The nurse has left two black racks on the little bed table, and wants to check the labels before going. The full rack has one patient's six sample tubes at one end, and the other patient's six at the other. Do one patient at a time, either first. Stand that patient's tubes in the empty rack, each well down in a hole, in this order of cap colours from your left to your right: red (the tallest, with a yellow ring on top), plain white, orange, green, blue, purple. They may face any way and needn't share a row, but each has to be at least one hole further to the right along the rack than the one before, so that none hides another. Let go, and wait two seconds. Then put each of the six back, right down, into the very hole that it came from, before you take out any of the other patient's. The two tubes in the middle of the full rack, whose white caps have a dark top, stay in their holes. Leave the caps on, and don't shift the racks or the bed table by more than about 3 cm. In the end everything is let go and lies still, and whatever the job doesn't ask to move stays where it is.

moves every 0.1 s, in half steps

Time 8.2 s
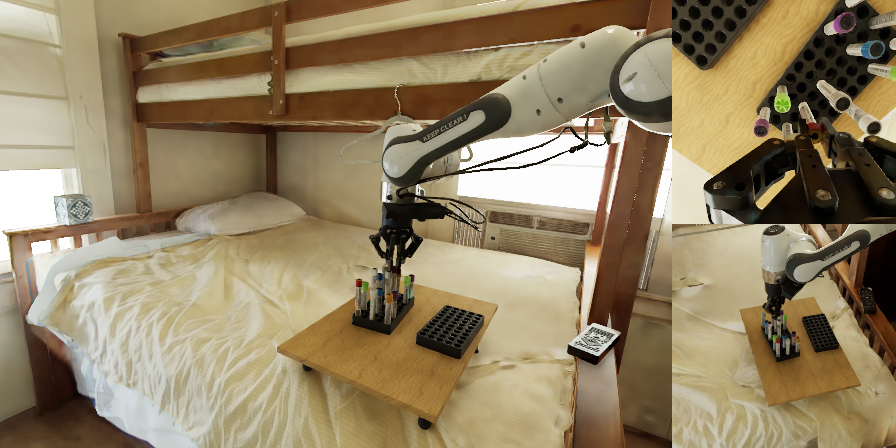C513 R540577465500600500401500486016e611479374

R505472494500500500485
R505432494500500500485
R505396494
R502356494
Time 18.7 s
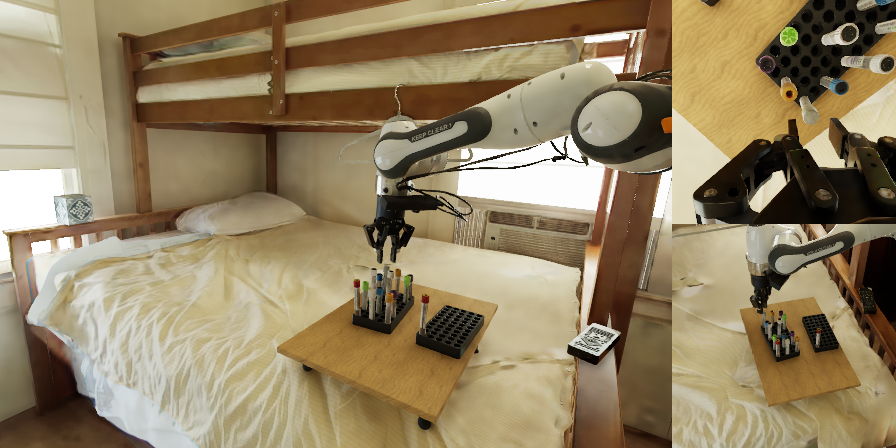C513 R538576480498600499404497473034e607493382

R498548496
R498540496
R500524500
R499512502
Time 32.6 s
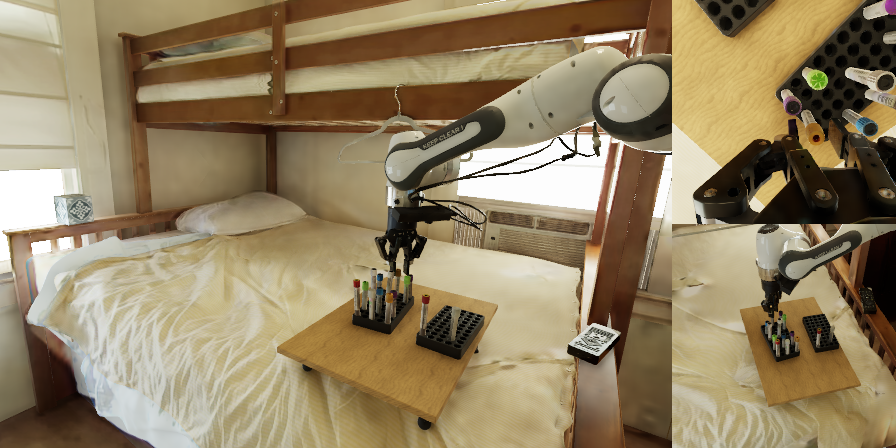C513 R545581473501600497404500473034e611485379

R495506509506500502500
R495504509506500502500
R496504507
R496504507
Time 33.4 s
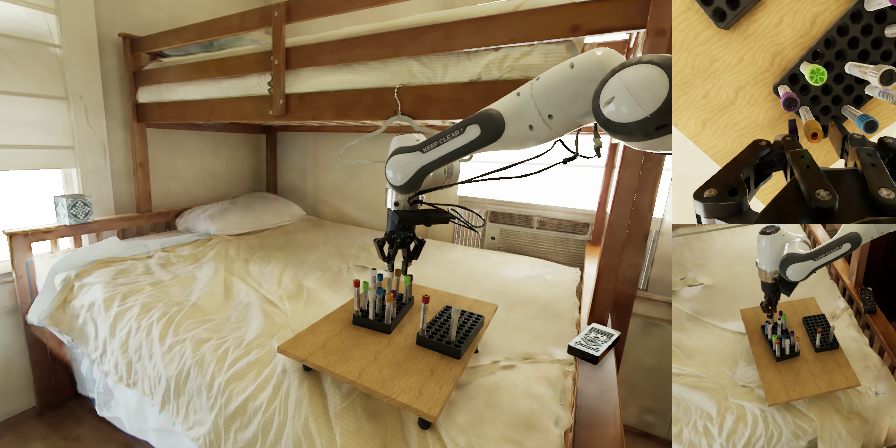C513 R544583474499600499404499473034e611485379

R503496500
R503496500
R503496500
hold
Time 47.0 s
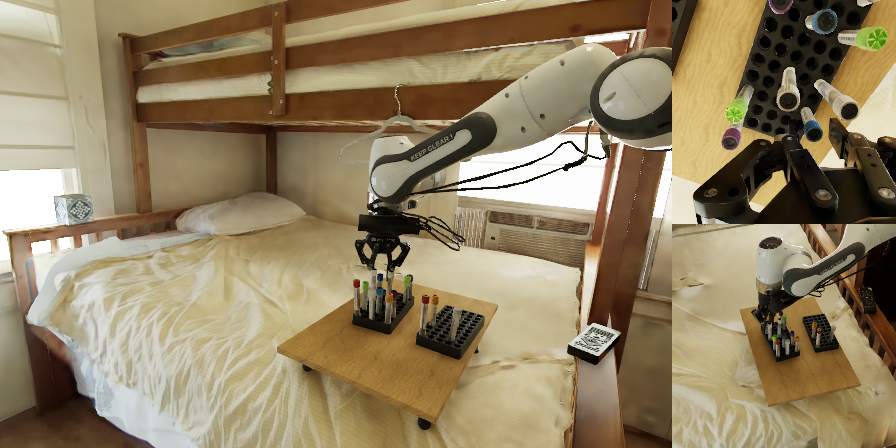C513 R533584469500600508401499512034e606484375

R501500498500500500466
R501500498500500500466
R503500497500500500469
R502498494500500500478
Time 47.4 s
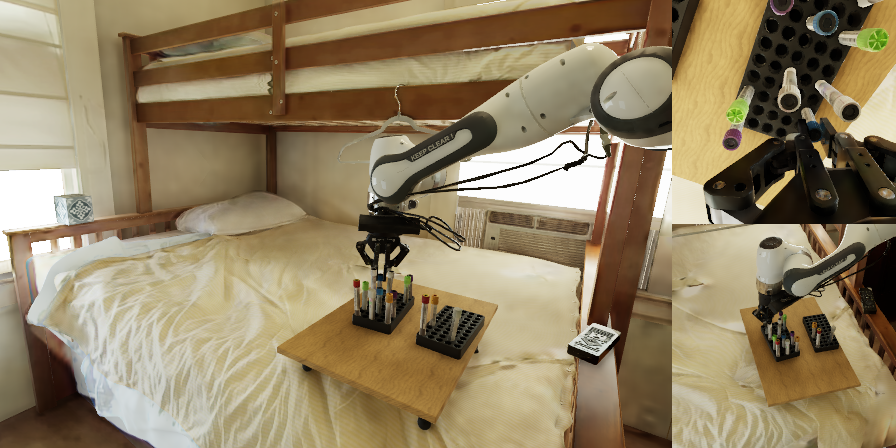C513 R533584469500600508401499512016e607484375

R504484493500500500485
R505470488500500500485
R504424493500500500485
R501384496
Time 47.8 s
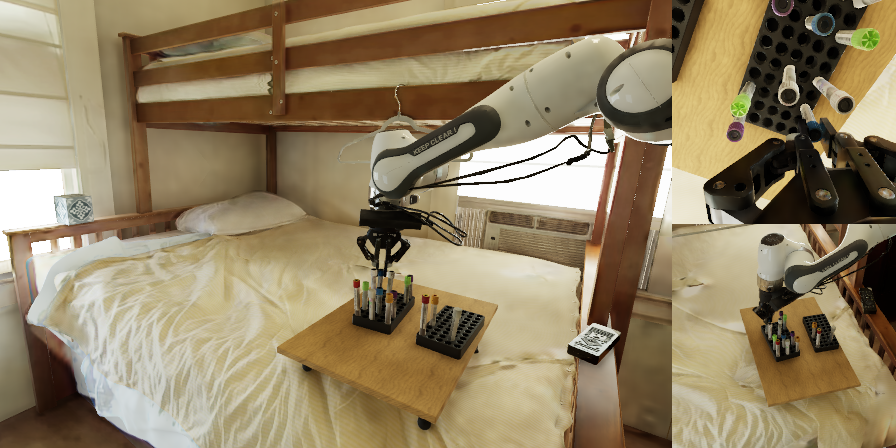C513 R533578469500600509401499512016e608482374

R504346495496500499490
R501324496493500499490
R523352475489498501490
R544388454486498504490
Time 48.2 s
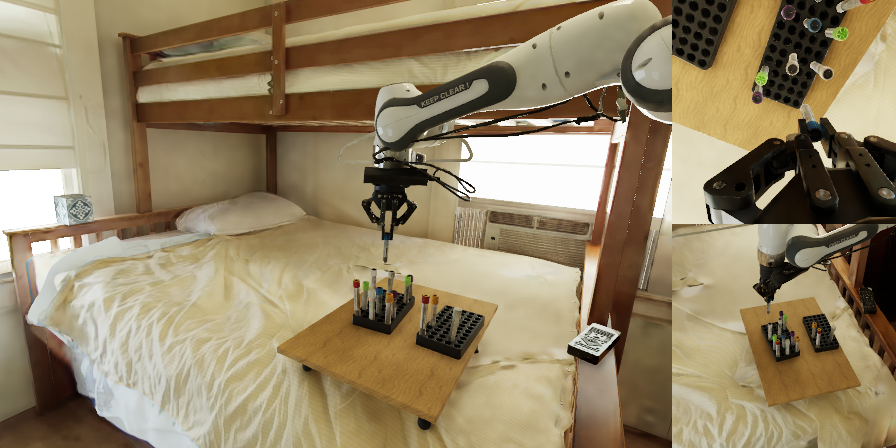C513 R535556469502600510401500513016e610476370

R580462426483496504490
R611518403482496503490
R629564387483494501490
R633586379486494504490
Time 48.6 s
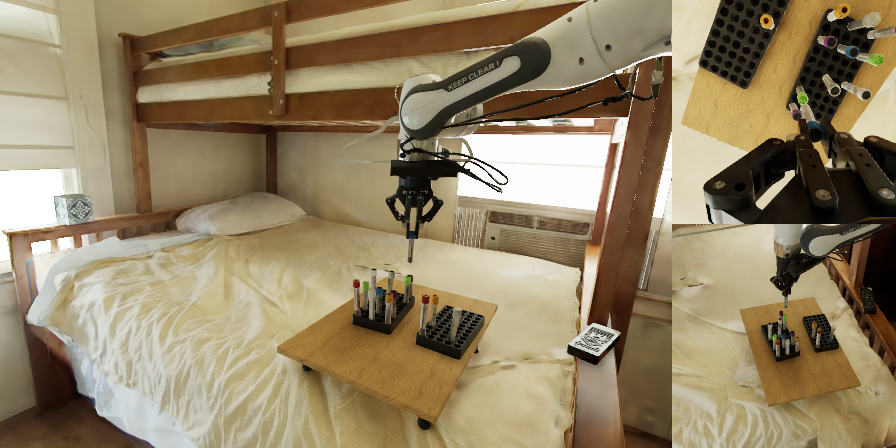C513 R551555458503600503401502514016e619466361

R621596385492494506490
R607598394495496506490
R578592417498496506490
R552584439499496507490
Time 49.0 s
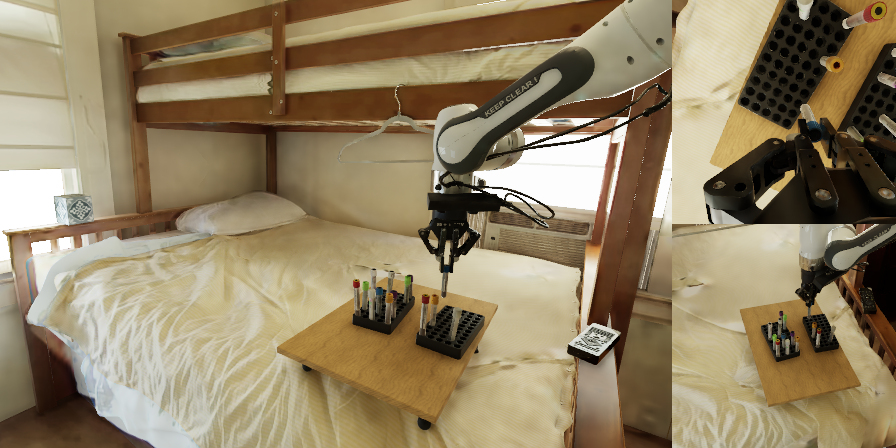C513 R568570445503600500401503513016e626460352

R522562464499496507490
R504542483499496507490
R494518498499496507490
R489502504499496507490
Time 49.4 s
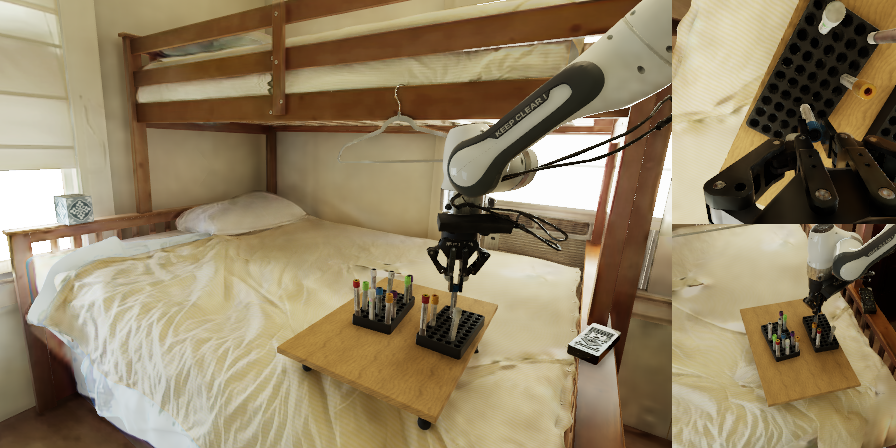C513 R571578441503600500401503513016e627459350

R488496508500496506490
R488494508500496506490
R489494507500496506490
R489494507498496506490
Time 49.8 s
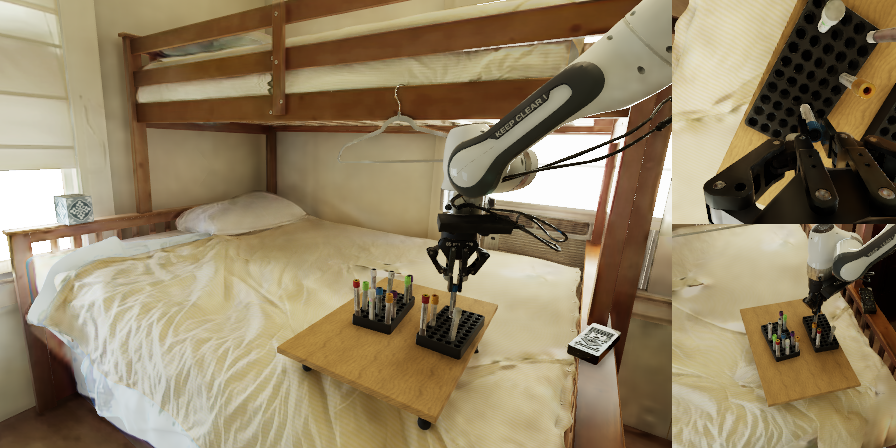C513 R570578441502600501401502513016e627459350

R490494505
R493496505
R493496505
R492496504
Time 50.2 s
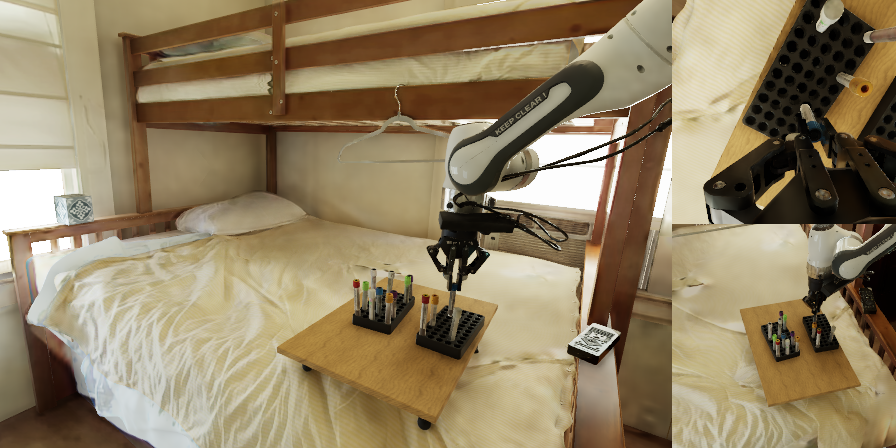C513 R570578442500600500401500511016e627459350

R493498502
R494500500
hold
R500504500
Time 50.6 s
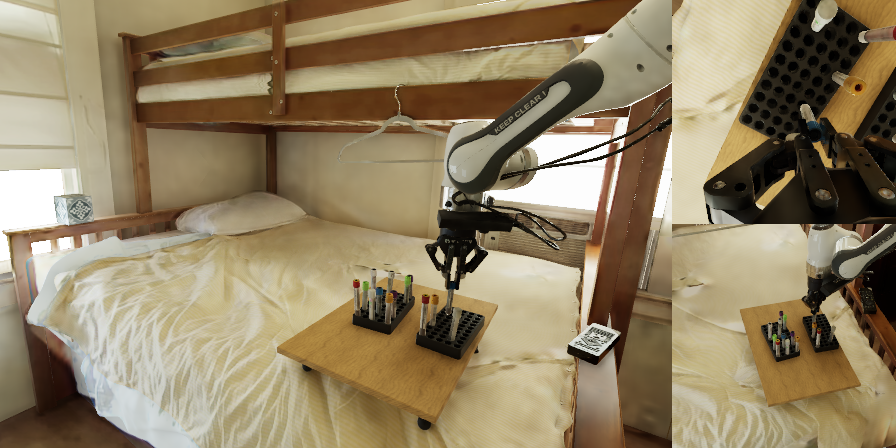C513 R569577442499600500401499511016e627459350

R503504500
R501504498
hold
hold
hold
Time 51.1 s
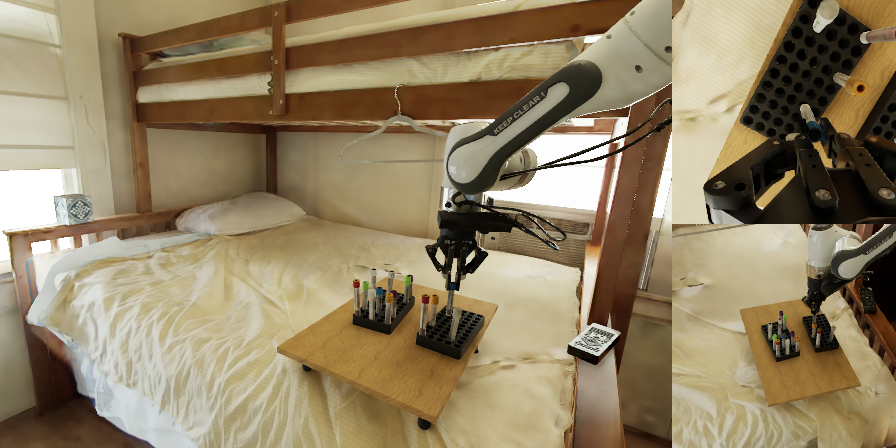C513 R569577442500600499401500511016e627459351

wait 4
R502502501
R502504501
R502508501
R502512501
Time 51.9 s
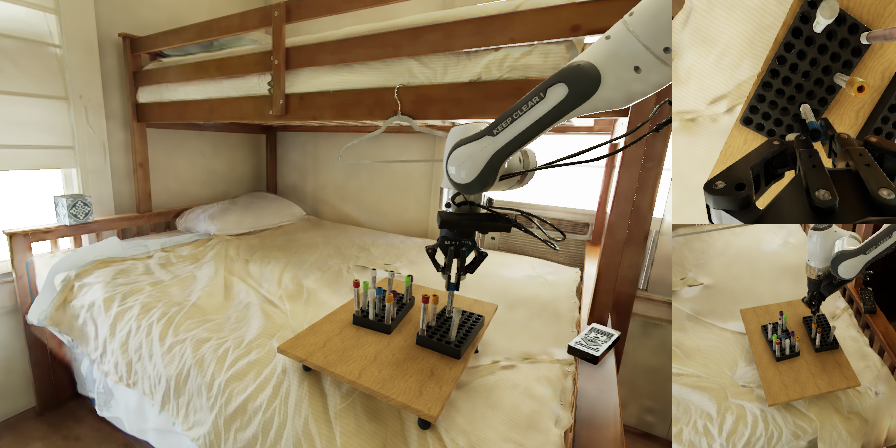C513 R569578441500600499401500511016e627459351

R500518503
R499522504
R499526504
R500530506
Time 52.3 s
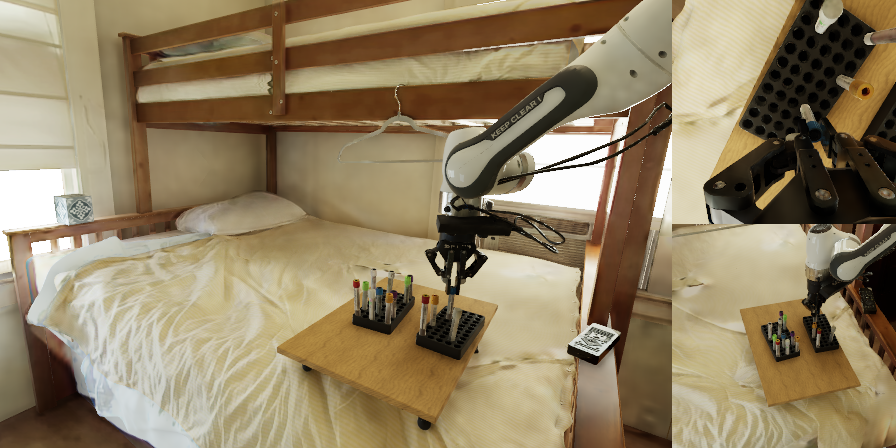C513 R569580441500600498401501511016e626460352

R500528506
R500524506
R500516506507500501490
R500508506507500501490
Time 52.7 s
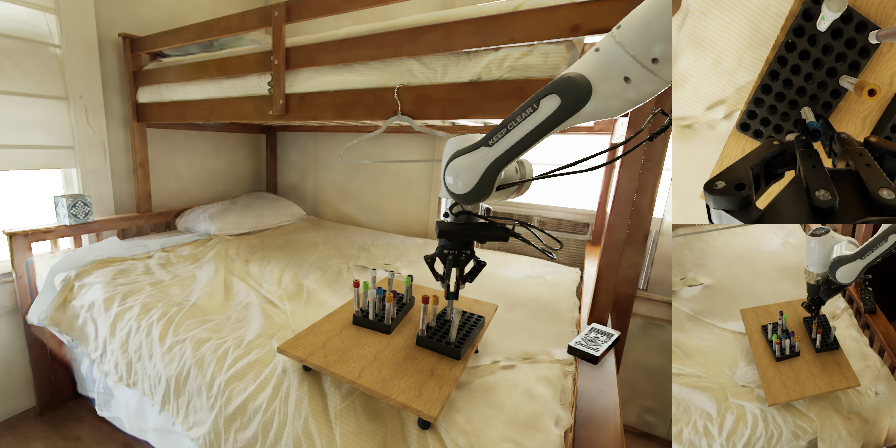C513 R569583441500600497401501511016e625461354

R502504504507500501490
R503504503506500500490
R503504503506500500490
R503504503
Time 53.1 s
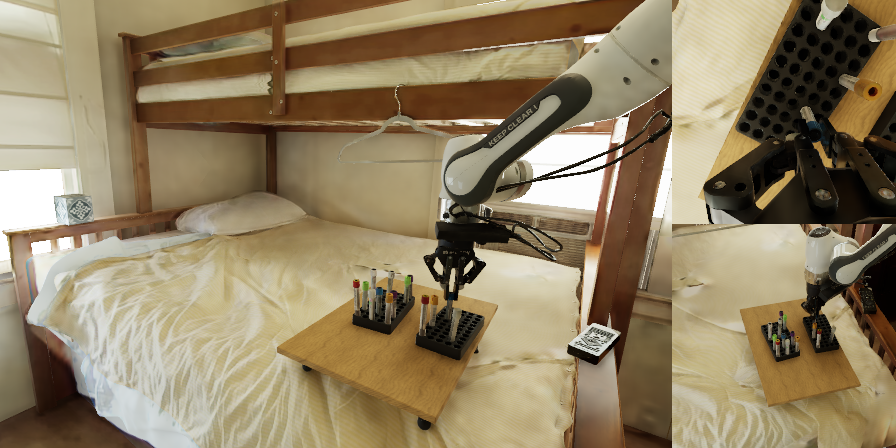C513 R569583441500600498401500511016e625461354

R504502501
R504500501
R504498501
R503498500
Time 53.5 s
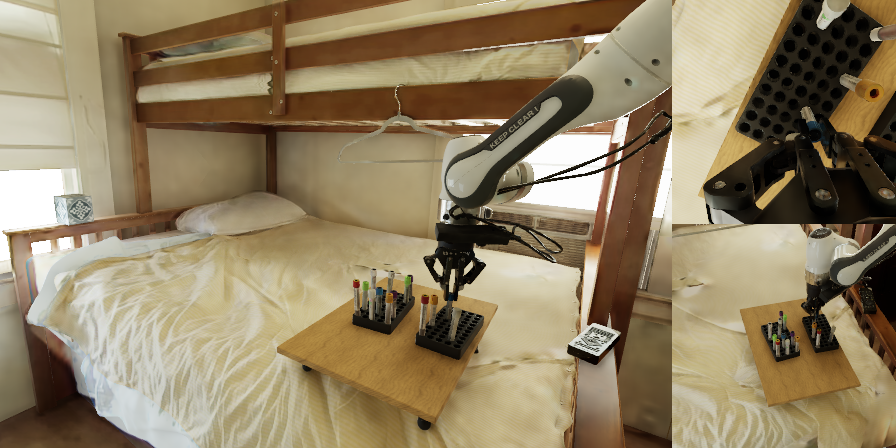C513 R569584442500600499401500511016e625461354

R504498498
R504498498
R504498498
R504498498
hold
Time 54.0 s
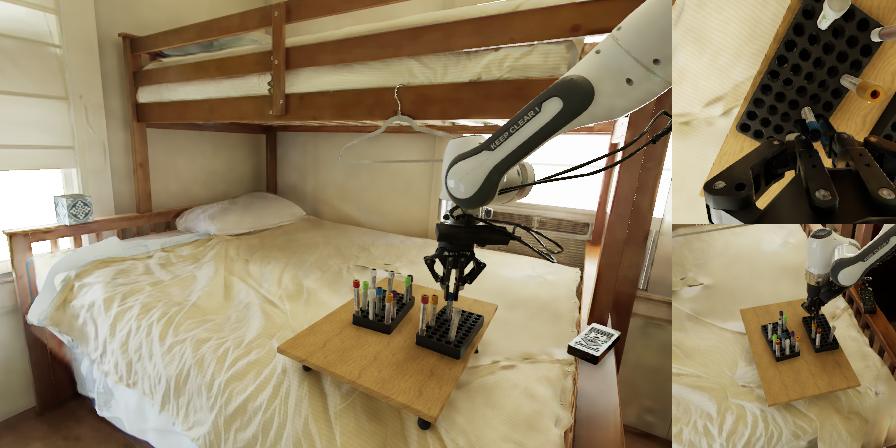C513 R569584442500600500401500511016e625460354

R503498500500500500519
R503498500500500500519
R500498500500500500518
R498498499500500500510
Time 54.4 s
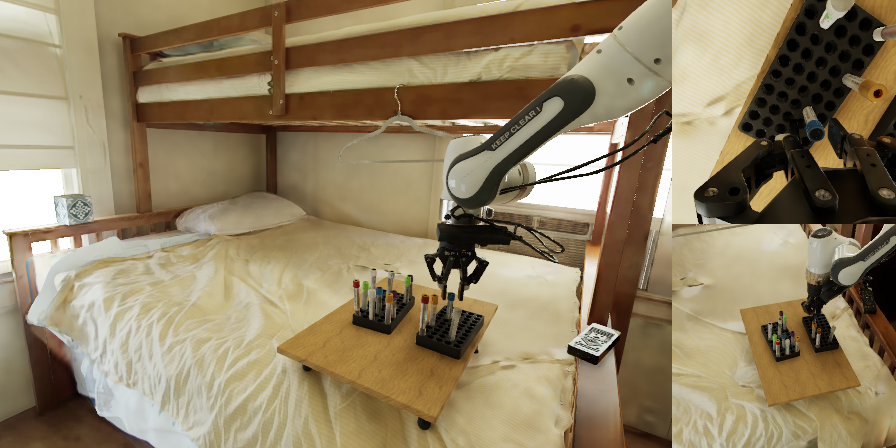C513 R570584442500600500401500511034e626460353

R497484497
R498470496
R497434500
R495402503498498499500
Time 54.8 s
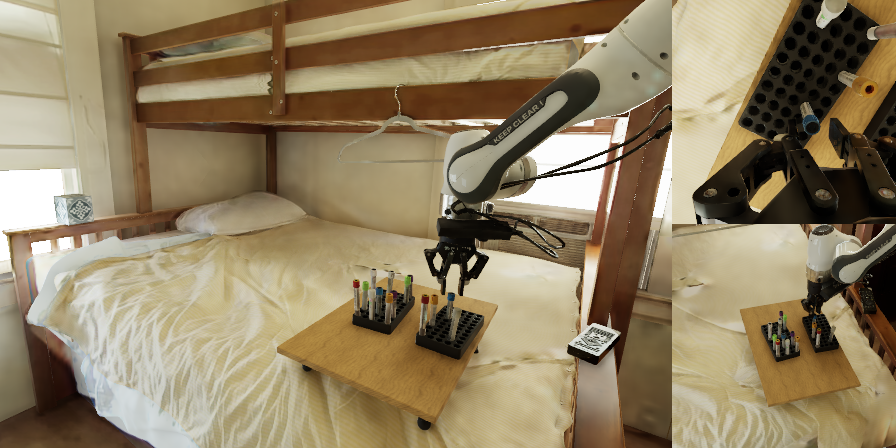C513 R570579442500600501401500511034e626459352

R482396521497492497500
R466402540498486496500
R446442570498478493500
R431482594496472492500
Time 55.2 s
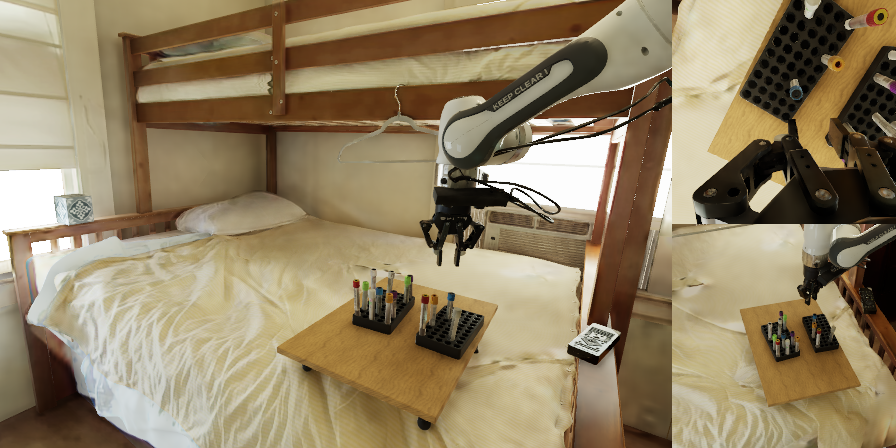C513 R566564447502600504400502506034e626459350

R421522606495468490500
R417548613493468489500
R425554604493472489500
R433550592494476492500
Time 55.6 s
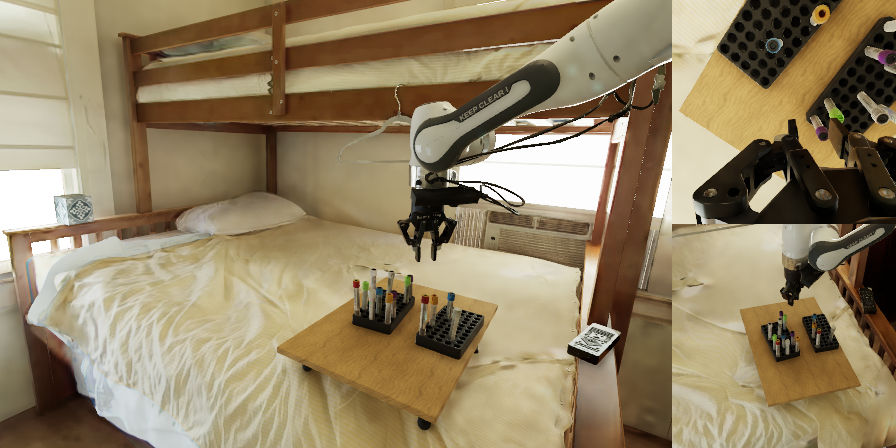C513 R557567460506600506401507492034e619467362

R448536571494482495500
R461524553494488498500
R474514533494492498500
R483508520494494498500
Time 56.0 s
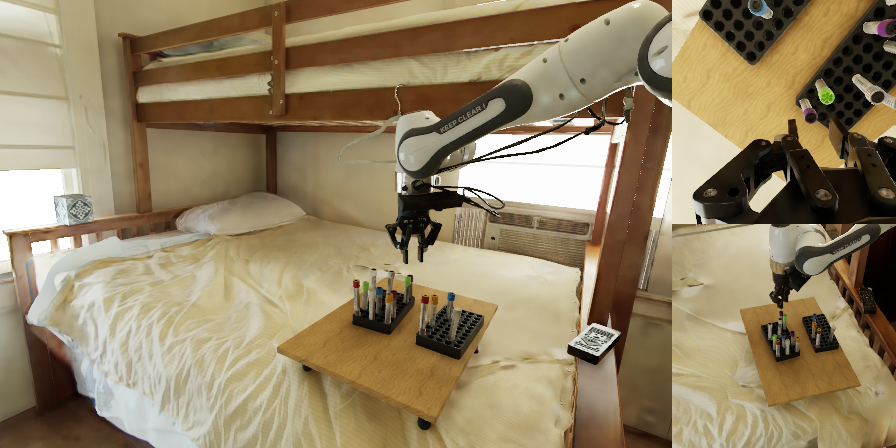C513 R552571467508600506401508488034e615473369

R490506512493496499500
R491506508493496499500
R492508506494496500500
R492510506494496500500
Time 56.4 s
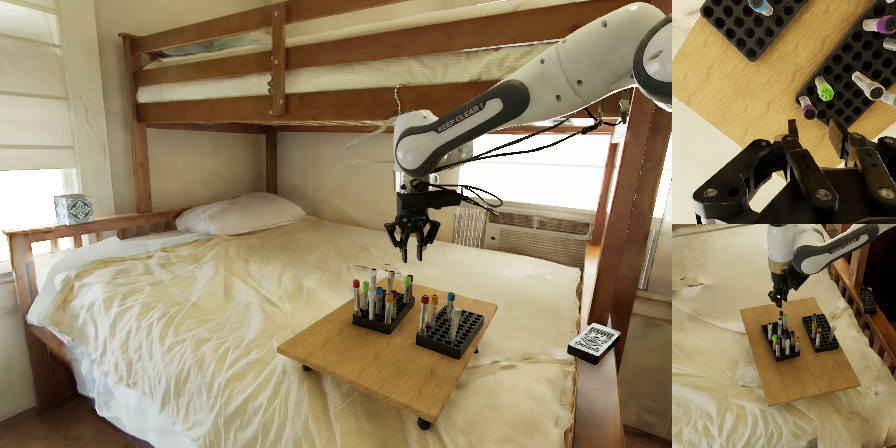C513 R552570468508600505401509487034e615474370

R492510504
R492508504
R493504502
hold
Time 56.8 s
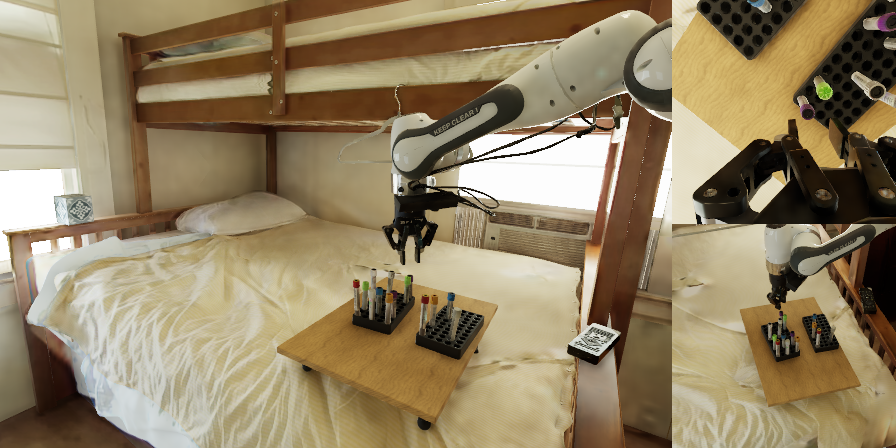C513 R551572469509600504401509485034e614476371

hold
R503496497
R501498496
R501498496
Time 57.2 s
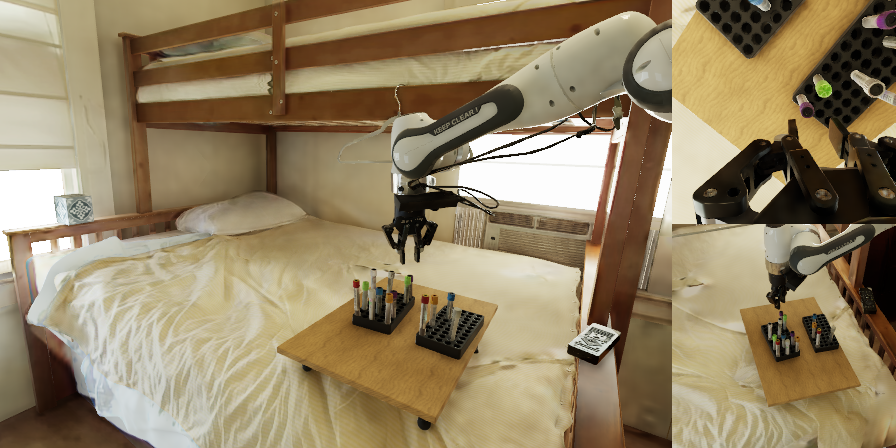C513 R551572469508600504401508485034e614476372

R501498496
R501498496
R501498496
R503498497
R503498497
R504514498
R506530500503500500500
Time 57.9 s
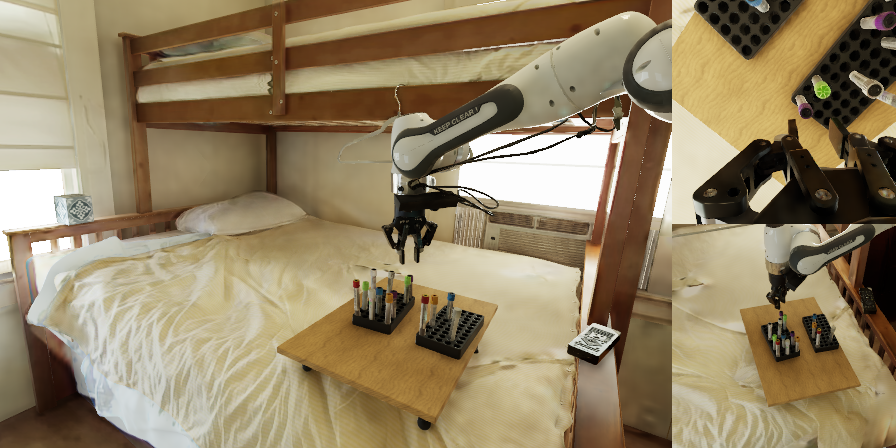C513 R551572469508600503401508486034e614476372

R507554501
R506574505
R506572508
R505562510
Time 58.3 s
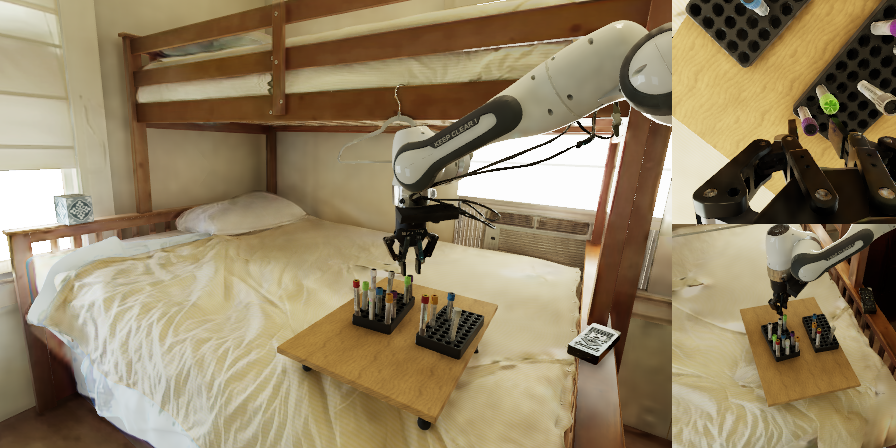C513 R552580467507600502401508485034e614477373

R504540511507500501500
R502522513507500501500
R502512513507500501500
R502508513506500500500
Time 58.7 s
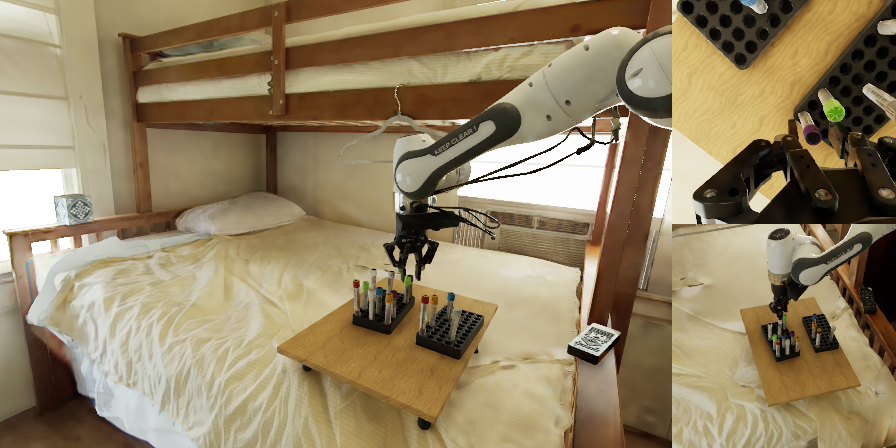C513 R552583467507600502401507485034e614478374

R502508513506500500500
R501508511506500500500
R502508510506500500500
R504506508
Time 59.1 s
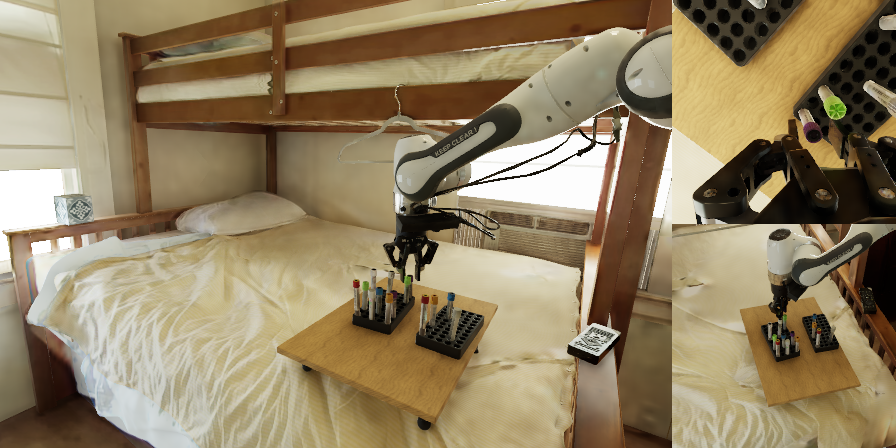C513 R552583468506600504401507485034e614478374

R503504505
hold
hold
hold
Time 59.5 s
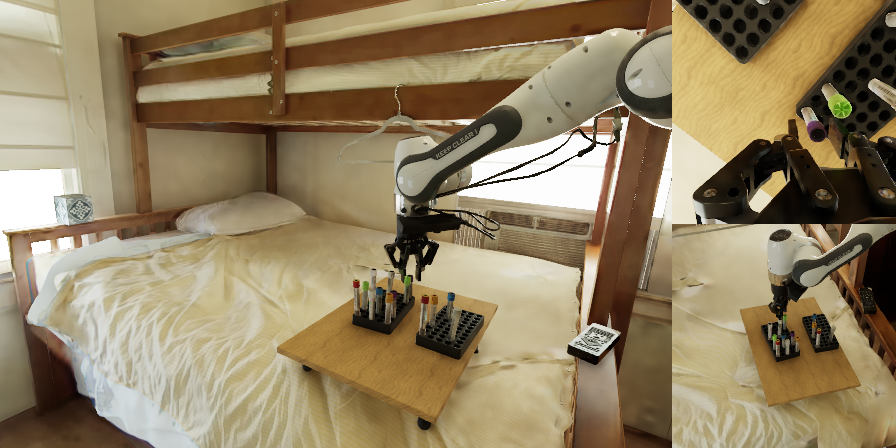C513 R552584469507600505401507485034e614478374

hold
hold
R498498499501502498466
R500498500500500500466
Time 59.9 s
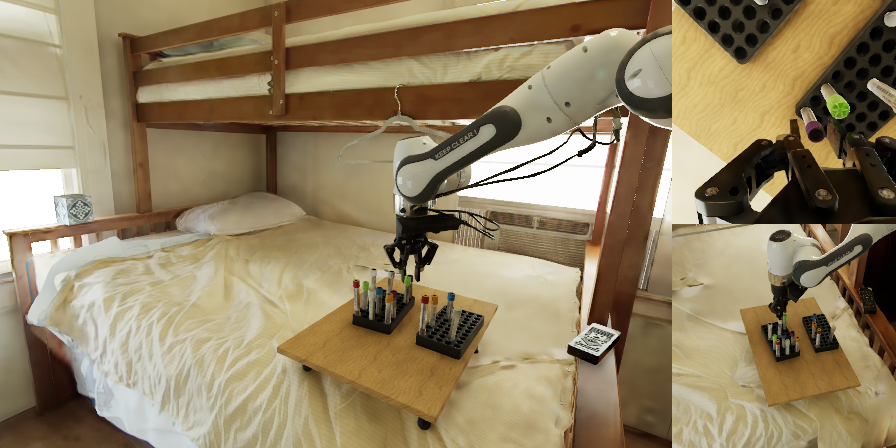C513 R552584469507600505401508486027e614478373

R501498498500500500469
R503498497500500500478
R502484494500500500485
R502472491500500500485
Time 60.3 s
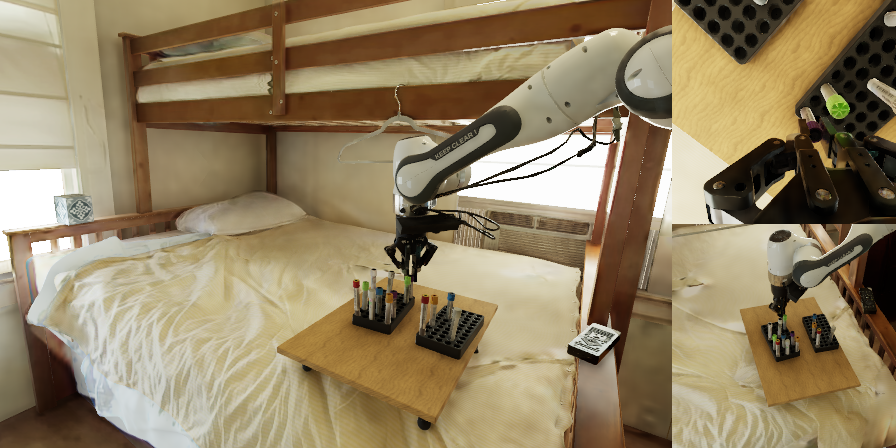C513 R552584469507600505401508486016e614478373

R502440491500500500485
R503412490
R527396468
R547390448493500502490
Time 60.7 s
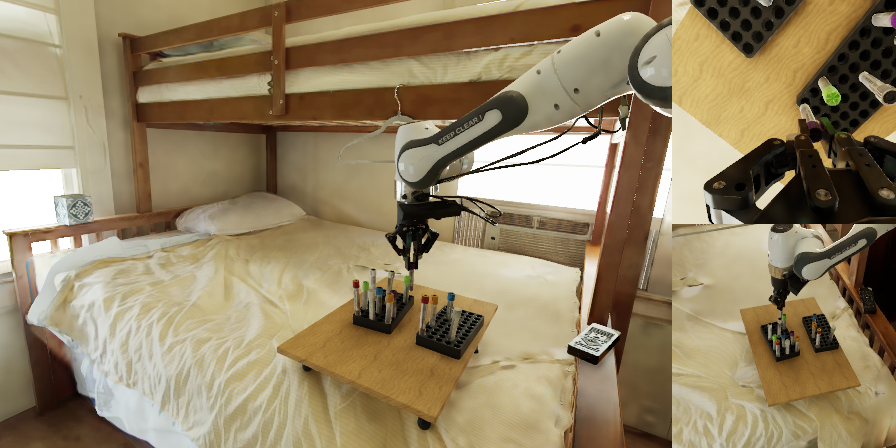C513 R552576469507599507401508486016e615475371

R578400414490500505490
R603412388488498508490
R622428365487498510490
R629438350487496510490
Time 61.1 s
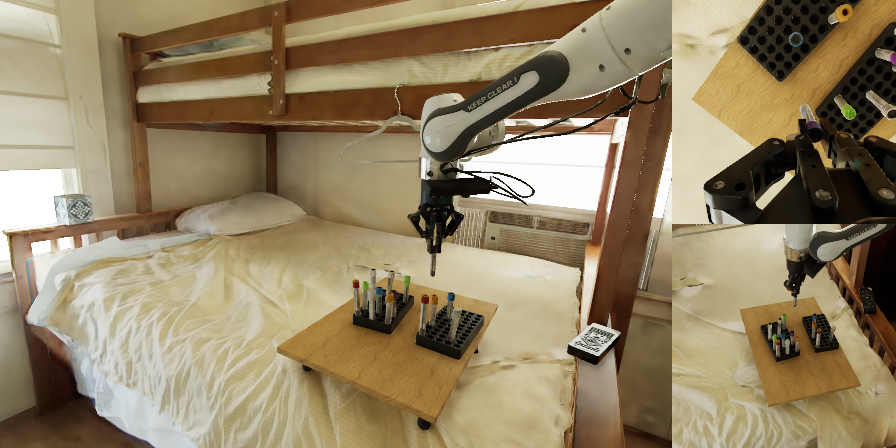C513 R563562461505600505401506487016e622464360

R621472351489496509490
R610504357492496509490
R579554391495496509490
R553592422498496506490
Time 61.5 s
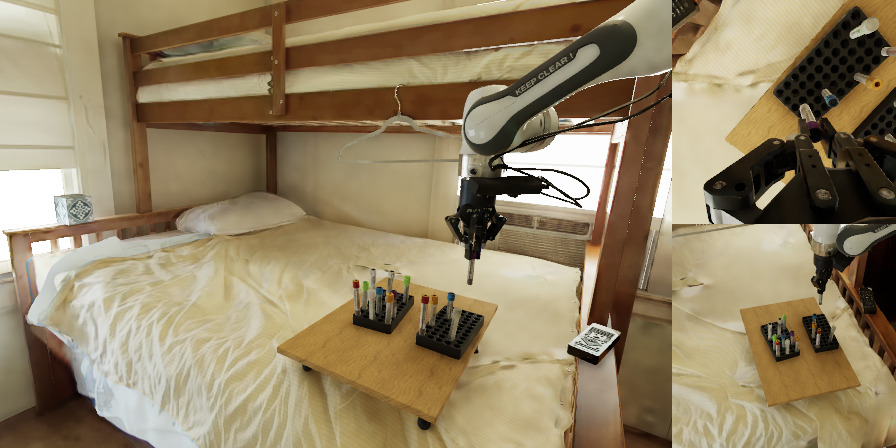C513 R580562442502600501401503487016e632455342

R527602452498496506490
R510598472498496506490
R503570487498496506490
R498546496
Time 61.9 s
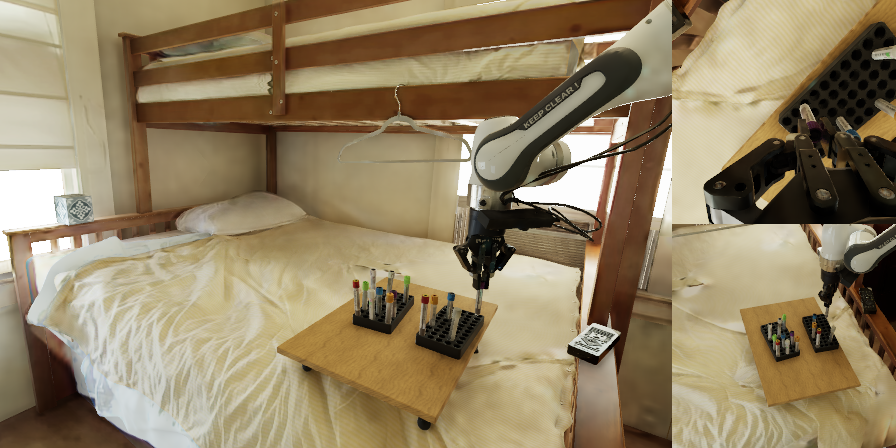C513 R583576437502600500401502487016e632455342

R497524500
R497508503
R497502503
hold
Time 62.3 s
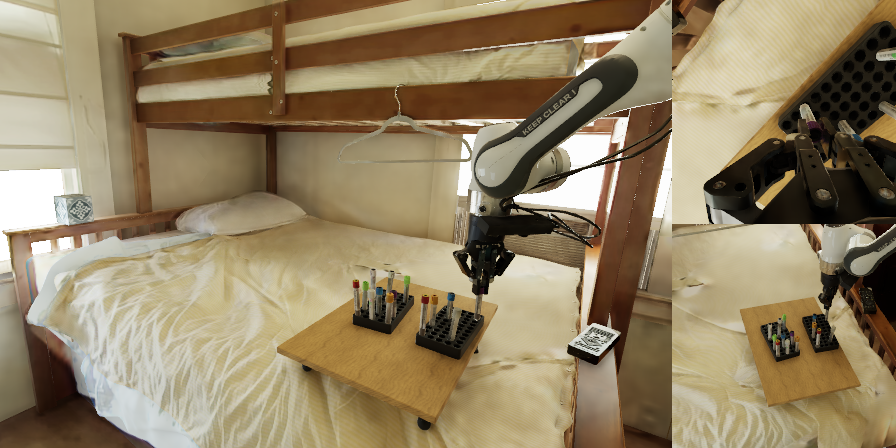C513 R583578437502600500401502487016e631456344

hold
hold
hold
R496500499
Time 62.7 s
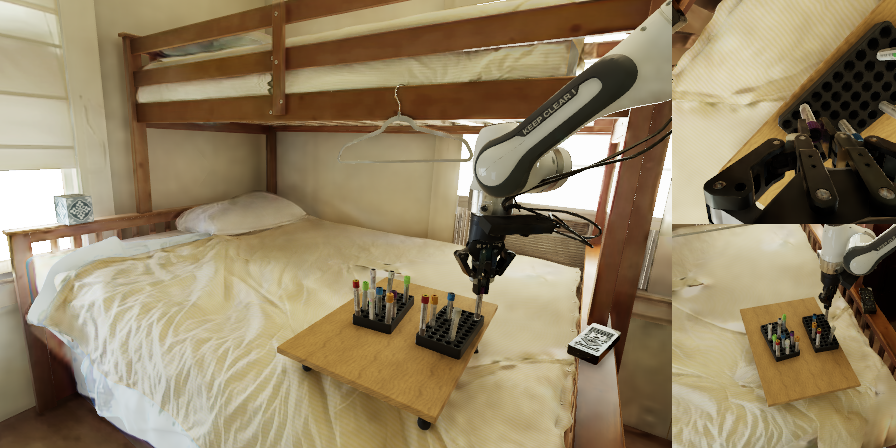C513 R584578437500600500401500486016e632456344

R496500499
R494500498
R496500499
hold
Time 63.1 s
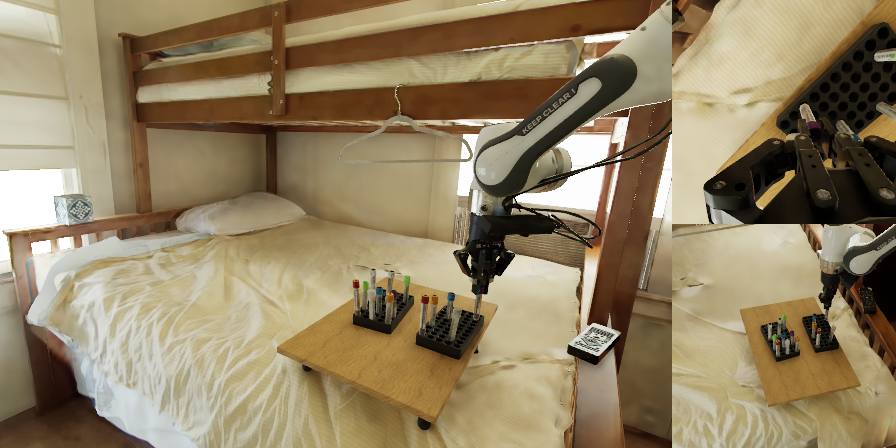C513 R583578437500600500401500485016e632456344

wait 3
R497502503
R496504505
R496508505
R496512505
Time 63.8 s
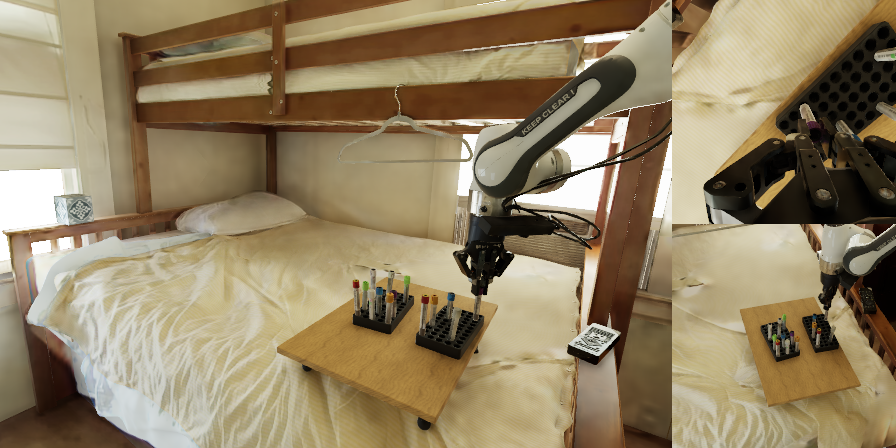C513 R583578437500600500401499485016e631456344

R496518505
R497522503
R497524503
R499526502
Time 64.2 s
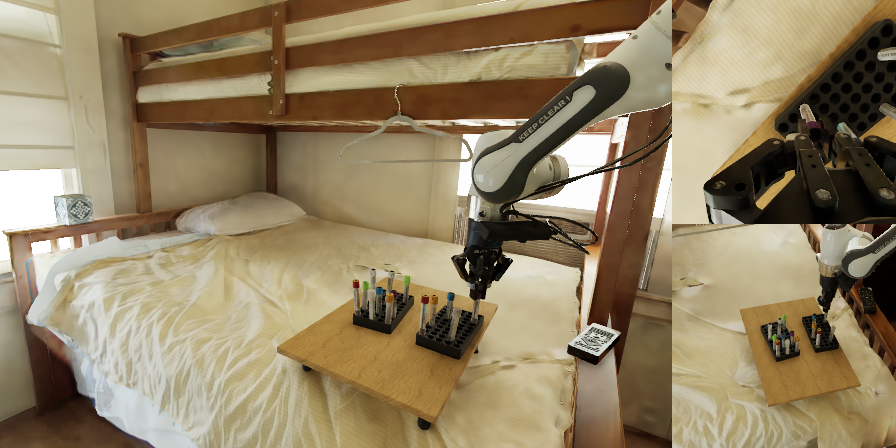C513 R582581438499600499401499485016e631456346

R500522500
R501516498
R504510498
R504504498
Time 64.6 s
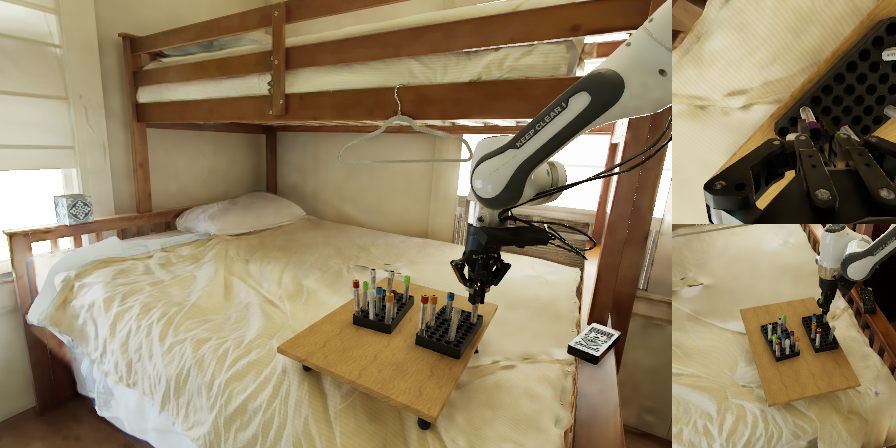C513 R582584438499600499401499485016e630457348

R504502498
R504500498
R504500498
R504500498
R504500498
R504500498
R504498498
R504498498
